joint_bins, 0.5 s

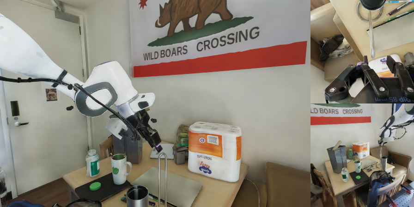R joints -21 6 -1 -120 0 157 -4, 636 -252 343, 47 -17 -87, 34 94 0, 46. Camera 218 -619 569, 75 65 -11, 66 -75 -2

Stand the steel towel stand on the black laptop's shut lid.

123 142 132 134 133 136 116 131
